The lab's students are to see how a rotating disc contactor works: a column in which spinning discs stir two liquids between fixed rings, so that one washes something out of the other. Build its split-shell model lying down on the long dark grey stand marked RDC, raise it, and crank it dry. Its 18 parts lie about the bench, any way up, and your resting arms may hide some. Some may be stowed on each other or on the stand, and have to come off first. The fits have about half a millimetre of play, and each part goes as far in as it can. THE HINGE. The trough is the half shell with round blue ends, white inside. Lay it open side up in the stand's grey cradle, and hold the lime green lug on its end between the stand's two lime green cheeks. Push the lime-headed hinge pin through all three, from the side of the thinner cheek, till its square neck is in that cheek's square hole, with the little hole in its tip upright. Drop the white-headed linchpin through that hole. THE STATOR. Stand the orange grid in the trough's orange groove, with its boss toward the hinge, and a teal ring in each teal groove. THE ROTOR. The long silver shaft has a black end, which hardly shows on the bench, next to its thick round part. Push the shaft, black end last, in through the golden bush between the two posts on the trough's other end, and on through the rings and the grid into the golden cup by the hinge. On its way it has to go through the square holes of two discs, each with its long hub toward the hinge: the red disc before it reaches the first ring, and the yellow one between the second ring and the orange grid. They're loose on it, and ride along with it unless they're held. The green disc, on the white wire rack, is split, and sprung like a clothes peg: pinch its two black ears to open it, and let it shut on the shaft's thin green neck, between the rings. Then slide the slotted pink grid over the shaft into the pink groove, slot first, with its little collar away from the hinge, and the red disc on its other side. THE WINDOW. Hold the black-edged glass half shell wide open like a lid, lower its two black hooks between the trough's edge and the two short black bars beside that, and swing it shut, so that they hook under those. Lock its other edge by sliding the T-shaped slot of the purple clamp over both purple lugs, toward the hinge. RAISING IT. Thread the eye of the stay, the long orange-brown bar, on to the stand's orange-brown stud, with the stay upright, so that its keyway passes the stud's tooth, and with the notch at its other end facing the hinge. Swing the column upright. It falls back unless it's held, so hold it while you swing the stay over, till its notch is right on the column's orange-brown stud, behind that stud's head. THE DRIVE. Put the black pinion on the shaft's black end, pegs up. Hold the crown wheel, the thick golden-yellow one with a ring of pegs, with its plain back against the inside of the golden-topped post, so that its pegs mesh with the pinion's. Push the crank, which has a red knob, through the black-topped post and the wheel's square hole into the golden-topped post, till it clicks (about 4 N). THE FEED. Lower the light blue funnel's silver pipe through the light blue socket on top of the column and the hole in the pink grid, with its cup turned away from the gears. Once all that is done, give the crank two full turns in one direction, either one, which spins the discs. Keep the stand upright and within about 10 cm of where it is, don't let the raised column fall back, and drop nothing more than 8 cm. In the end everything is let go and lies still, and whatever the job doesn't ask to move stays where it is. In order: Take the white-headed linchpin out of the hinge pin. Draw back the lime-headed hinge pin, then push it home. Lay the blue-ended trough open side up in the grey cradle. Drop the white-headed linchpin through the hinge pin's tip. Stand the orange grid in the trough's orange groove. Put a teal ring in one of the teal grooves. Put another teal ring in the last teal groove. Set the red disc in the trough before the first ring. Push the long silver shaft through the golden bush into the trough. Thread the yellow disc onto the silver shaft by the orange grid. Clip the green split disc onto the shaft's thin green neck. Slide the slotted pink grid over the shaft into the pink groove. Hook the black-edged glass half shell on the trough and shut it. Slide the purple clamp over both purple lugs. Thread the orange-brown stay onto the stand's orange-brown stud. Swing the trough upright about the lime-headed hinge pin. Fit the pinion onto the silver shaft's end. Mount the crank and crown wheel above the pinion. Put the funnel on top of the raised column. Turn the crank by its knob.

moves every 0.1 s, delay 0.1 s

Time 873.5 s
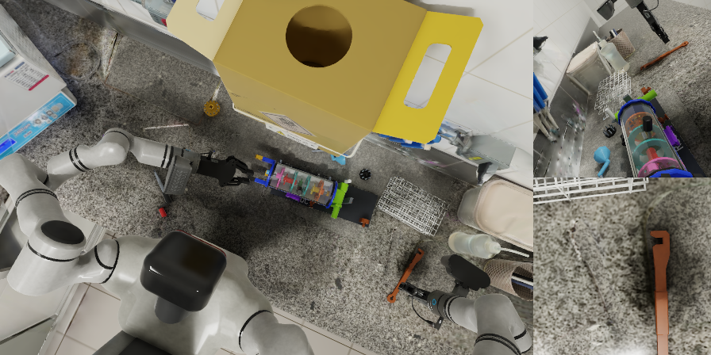C583 R598722194495600493582500443028e567602187 L487703274588545482457556430022e366668267

L477500506503501506500
L478500507504502505500e491489497
L470498509505503506500e489486496
L465499511506503508500
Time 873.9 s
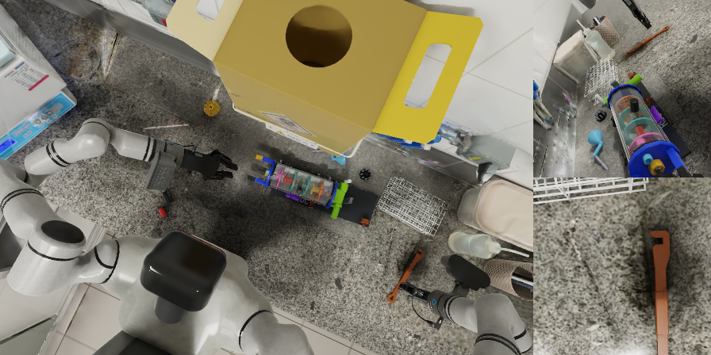C583 R598722194495600493582500443028e567602187 L476701278583553483450558435022e360661267

L478500507503501505500
L478500507503501505500
L470499510505503507500
L464499513506503508500
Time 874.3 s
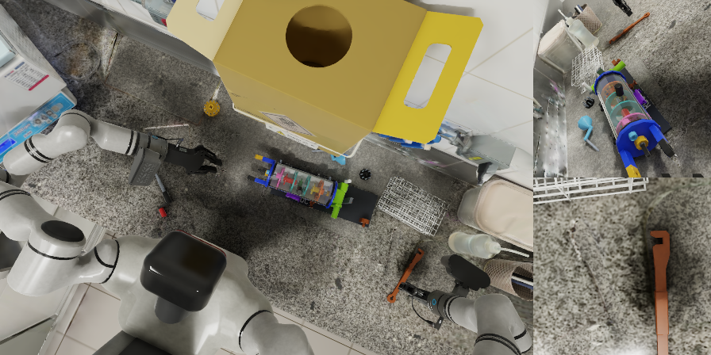C583 R598722194495600493582500443028e567602187 L466701281578561484443558441022e356654266

L477500507503502505500
L477500507502502506500
L470498510504503507500
L465498513506503508500e494486495
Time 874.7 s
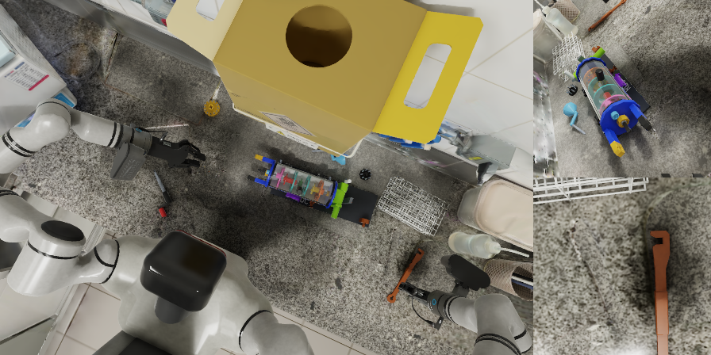C583 R598722194495600493582500443028e567602187 L454700285572568485436556448022e353648265

L478500507503502505500e497494496
L478501506503502505500
L470499510504503507500
L464499512505504509500
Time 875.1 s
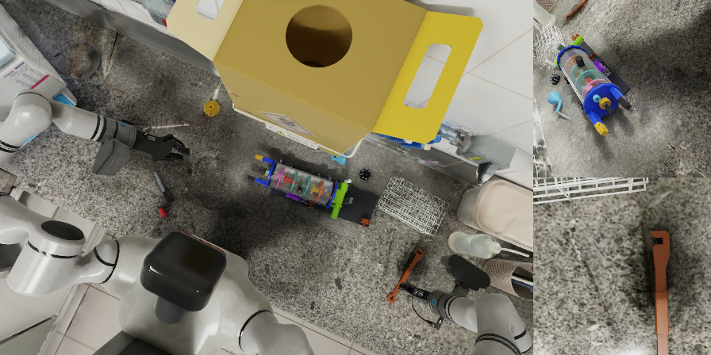C583 R598722194495600493582500443028e567602187 L443700289565575486429553454022e352643263

L479499507503502505500
L478500507503502505500
L470500510504504507500
L465500513504504509500
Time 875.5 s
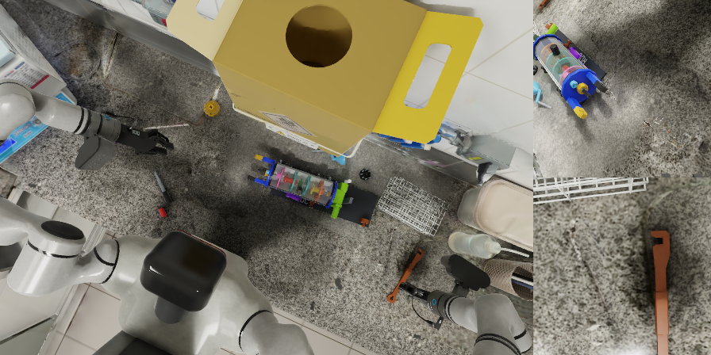C583 R598722194495600493582500443028e567602187 L432699293557581488422549461022e350638263

L479499508503502505500e500497500
L479499508503503505500e500498500
L471502509503504507500
L465501513505504509500
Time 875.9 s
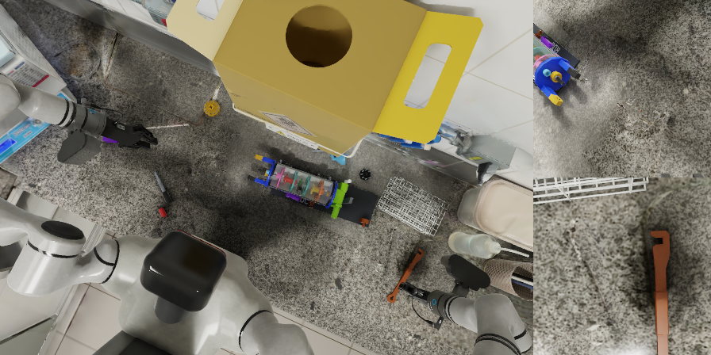C583 R598722194495600493582500443028e567602187 L421700296549587489416543468022e350635263

L479500508503503506500
L478501507502503506500
L471502510504505507500
L465503513504505509500
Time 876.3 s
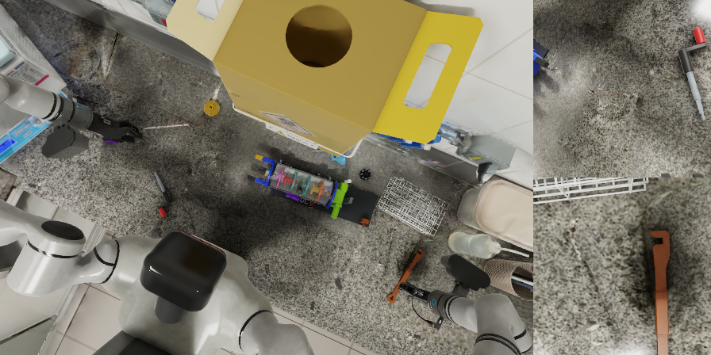C583 R598722194495600493582500443028e567602187 L411700300539592492410536476022e350632263

L478501508502503506500
L479502508502503506500
L471505510503505508500
L466506512504506510500
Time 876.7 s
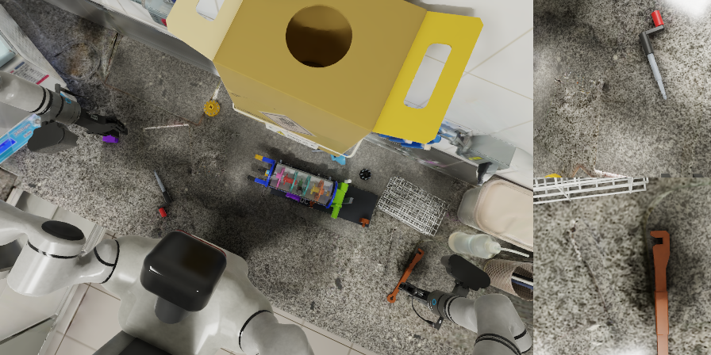C583 R598722194495600493582500443028e567602187 L399701304529595493405528484022e351629263

L480503508503503506500
L480506508502504507500e501504503
L474510510503506509500e502506504
L475511509503505509500
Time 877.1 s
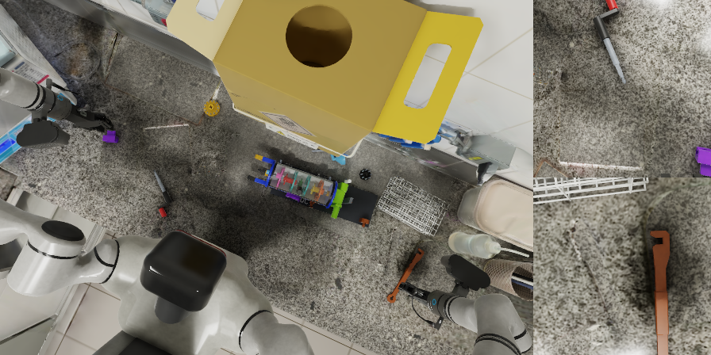C583 R598722194495600493582500443028e567602187 L388704308517598496402517492022e351629264

L484507505502503505500
L491510504501503504500
L492514503501503505500
L495513504501503504500
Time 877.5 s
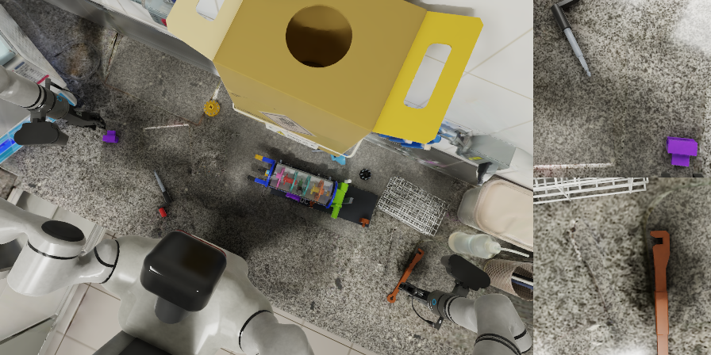C583 R598722194495600493582500443028e567602187 L381708310508600498400508498022e351630265

L496510503501503503500
L497508503501502502500
L497507502501502502500
L498506501
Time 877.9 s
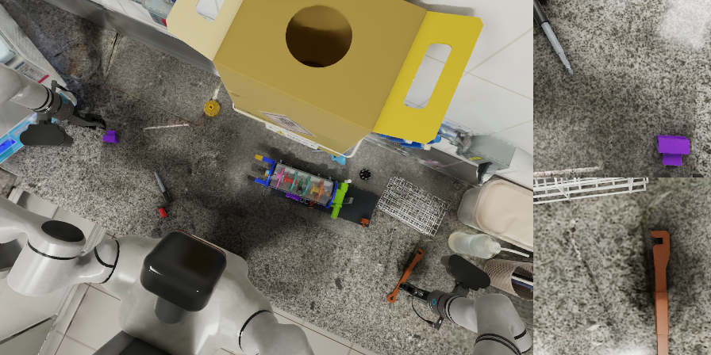C583 R598722194495600493582500443028e567602187 L379712311503600499400503501022e352632266

L499505501500501501500
L498506501500501502500
L498505502
L499505501501501501500
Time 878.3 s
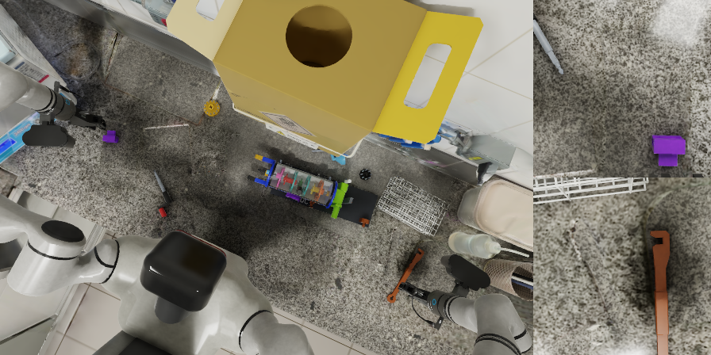C583 R598722194495600493582500443028e567602187 L378714312500600499400500503022e352632266

L499503501
L500502499
hold
hold
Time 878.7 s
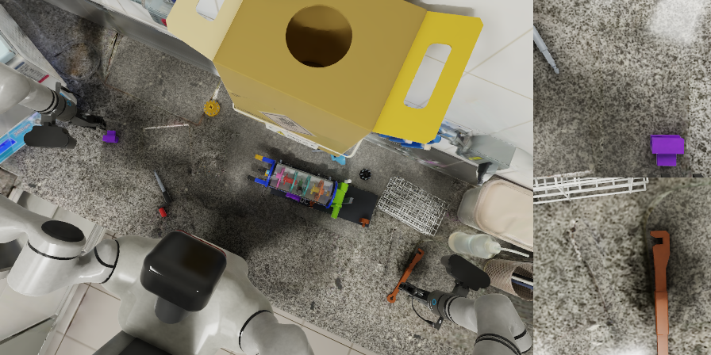C583 R598722194495600493582500443028e567602187 L378715312499600500400499504022e352633266

hold
hold
L501513500500500500518
L501524500500500500518
L501518499499500499511
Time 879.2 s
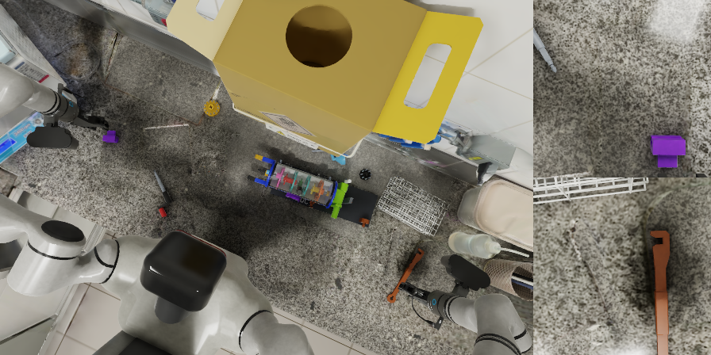C583 R598722194495600493582500443028e567602187 L378718312499600500400499504033e352634266

L501515500
L500517501
L502517500
L501509500
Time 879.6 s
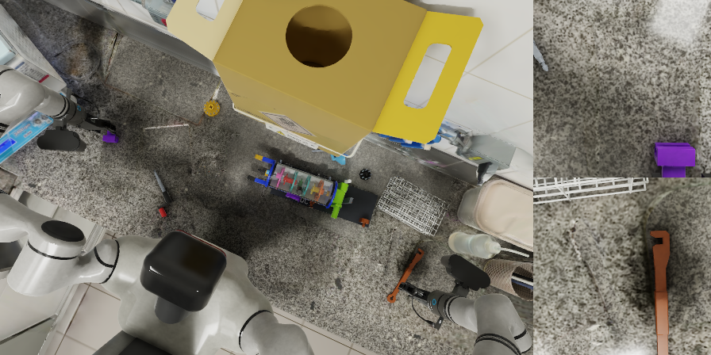C583 R598722194495600493582500443028e567602187 L378725312500600500400500504039e352639266

L500508500
L499509500
L500509499
L500507500
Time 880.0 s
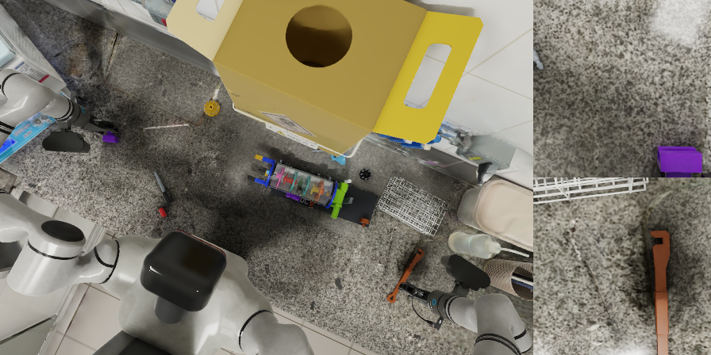C583 R598722194495600493582500443028e567602187 L378729312500600500400500504039e353641266

L500505500
L500504500
L500505500
L500506500
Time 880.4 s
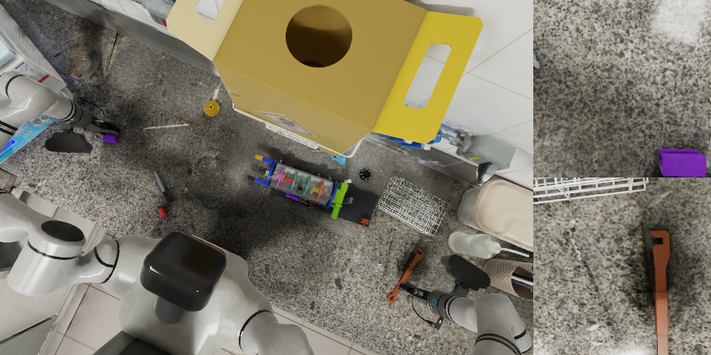C583 R598722194495600493582500443028e567602187 L378731312500600500400500504039e353642266

L500505500
L500503500
hold
hold
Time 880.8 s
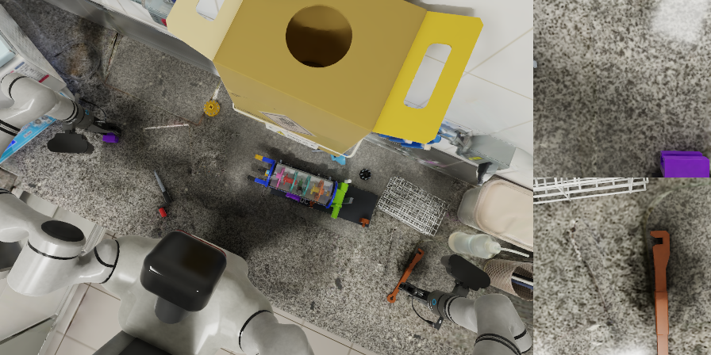C583 R598722194495600493582500443028e567602187 L378732312500600500400500504039e353643266

hold
L500500500500501500460
L500500500500501500460
L500500500500500500474
L500500500500500500477
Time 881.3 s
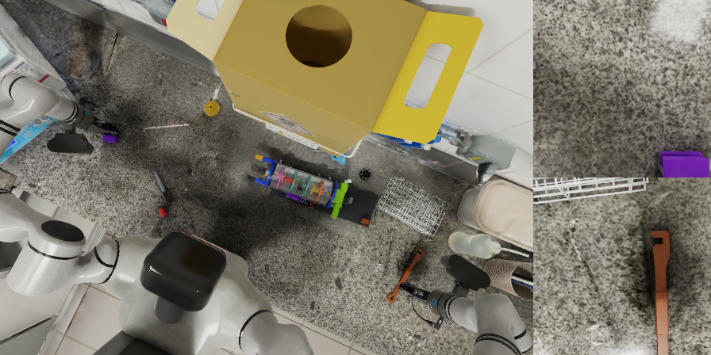C583 R598722194495600493582500443028e567602187 L378732312500600500400500505023e353643266

L500500500500500500477
L500500500500500500477
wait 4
L500490500
L500480500
L501472499501494501490
L502469498500487501490
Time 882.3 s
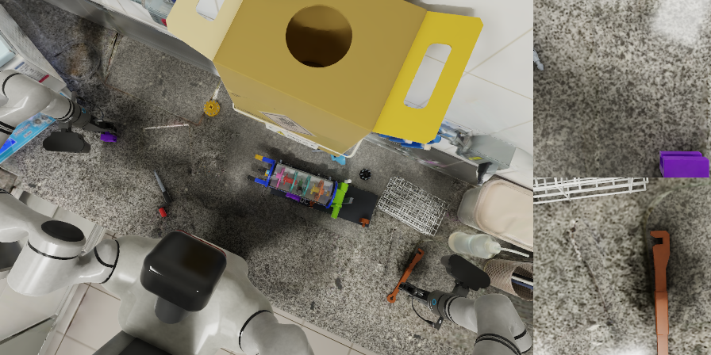C583 R598722194495600493582500443028e567602187 L378727312500600500400500502023e352640266

L505473495500484501490
L509477494500482501490
L513482490500482500490
L515485490501483500490
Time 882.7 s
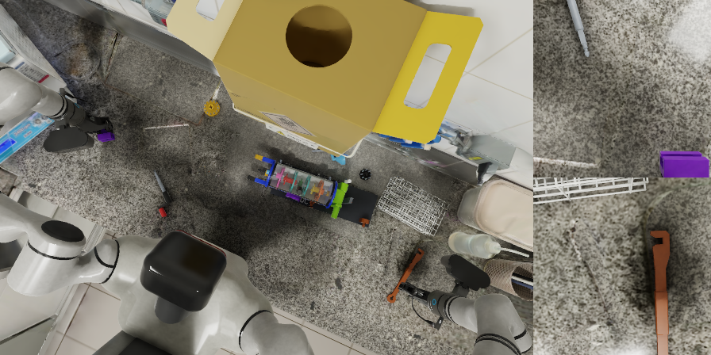C583 R598722194495600493582500443028e567602187 L382717309500600500403500476023e352635266

L517489488500483500490
L518490487500482500490
L521491487500483500490
L522492486500483501490e505502509
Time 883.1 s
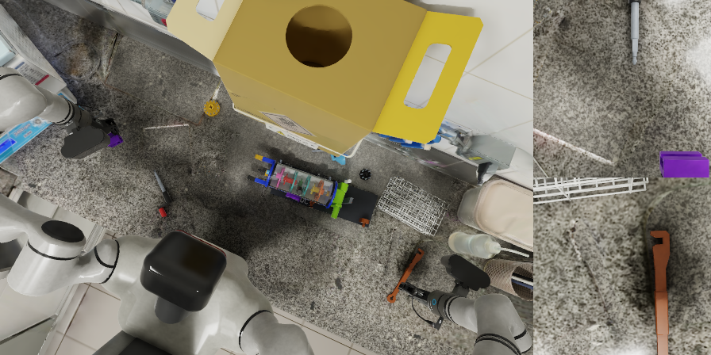C583 R598722194495600493582500443028e567602187 L389713304500600500414500450023e352633267

L525493486500483501490e507504511
L527495485500483500490
L528496484500483500490
L529496484500483500490
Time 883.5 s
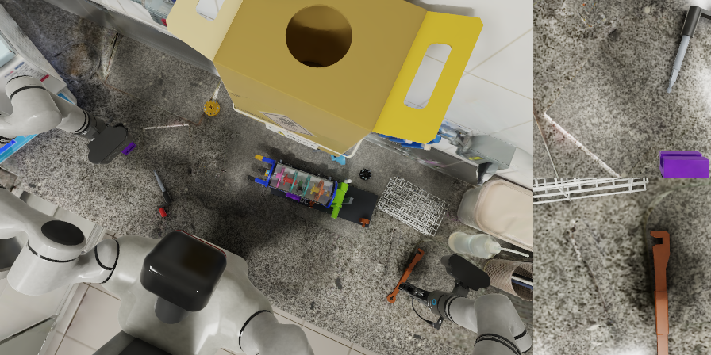C583 R598722194495600493582500443028e567602187 L399710298499600500432499427023e356633271

L531496484501483500490
L532496483501484500490
L533497483500485499490
L533498484500484499490
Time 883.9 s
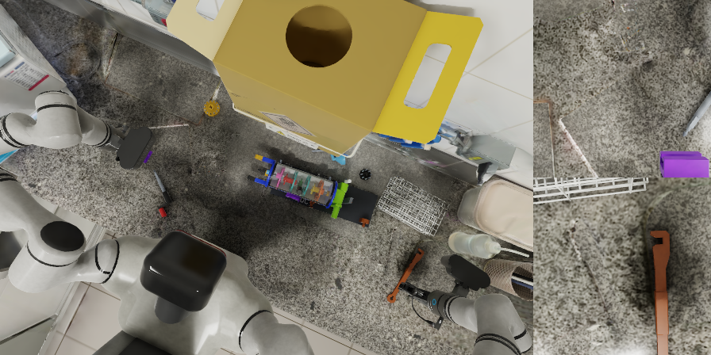C583 R598722194495600493582500443028e567602187 L412709291499600500456500410023e362633279

L521499490500491500490
L522498490500493500490
L527499486500486500490
L523499488501492499490
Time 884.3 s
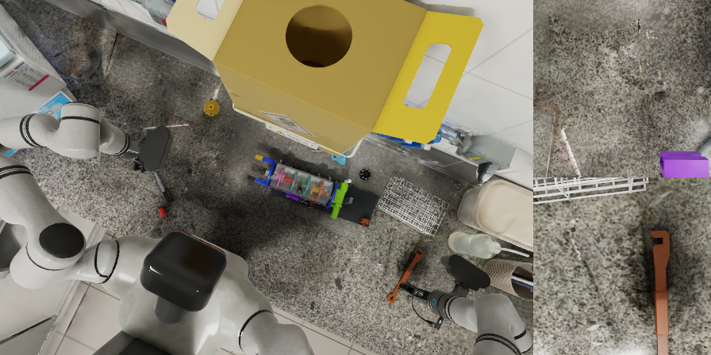C583 R598722194495600493582500443028e567602187 L422709286499600500475499403023e371634286

L523499488500492500490e528507515
L528500486500486501490e537508518
L526499488500491499490
L525499488500492499490
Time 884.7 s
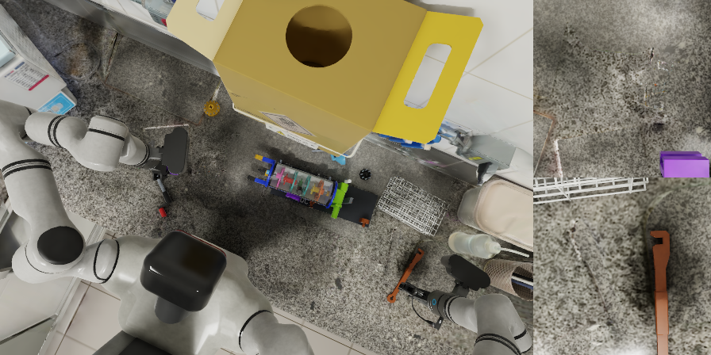C583 R598722194495600493582500443028e567602187 L432709281500600500493500400023e384636293

L529501486500486500490
L526500488500491500490
L526500488500491500490
L530501486500487500490
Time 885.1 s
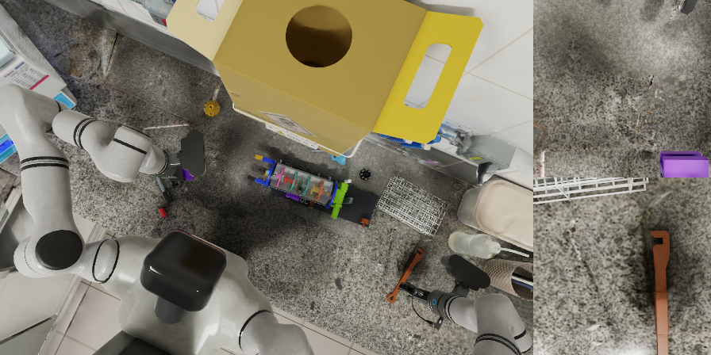C583 R598722194495600493582500443028e567602187 L442709276499600500511500401023e396637297

L527500487501491499490
L527500487500490499490
L531501486500487500490
L528501487500490500490e535505497
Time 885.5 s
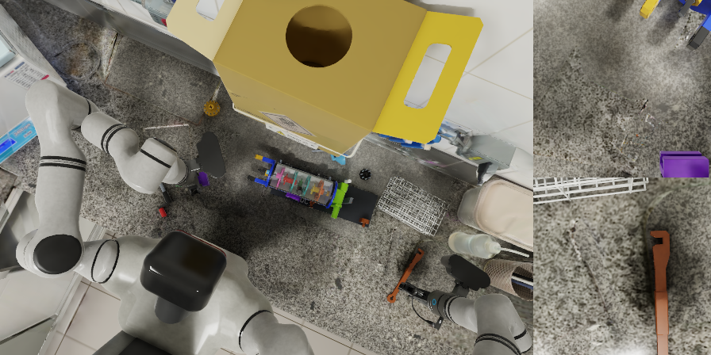C583 R598722194495600493582500443028e567602187 L453709271500600500531500405023e410637297

L528502487500490500490e534506494
L530503487500487500490
L527502487500490500490
L528502487500490500490
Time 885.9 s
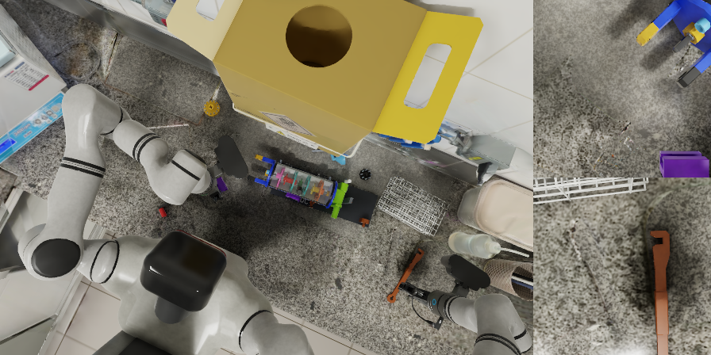C583 R598722194495600493582500443028e567602187 L465710266500600500548500412023e424638295

L532503487500487500490
L528503487500490499490
L527503488500489500490
L531504488500486500490
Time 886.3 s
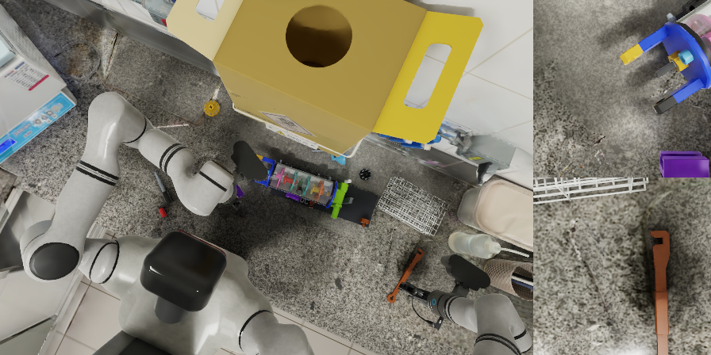C583 R598722194495600493582500443028e567602187 L477711262500600500563500422023e435638291

L527504489500490500490
L527505490500489500490
L531507491501485500490
L525505491500490500490e520506483
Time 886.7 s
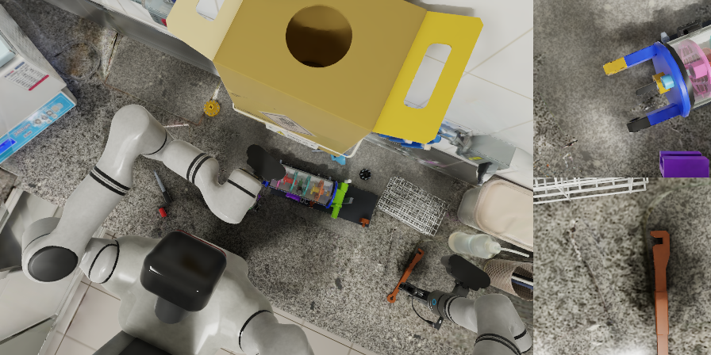C583 R598722194495600493582500443028e567602187 L489713258500600500577500437023e445638285

L522506493500491500490e517506484
L521508496500489500490
L521508495500490500490
L513505497500493500490
